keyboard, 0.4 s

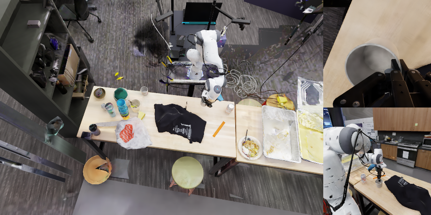R 433 1757 965, -7 99 13, 36 15 -92, 7. Camera 1897, 0 88 47, 100 0 0

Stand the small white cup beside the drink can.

> d56 f7 s8 k1 e2
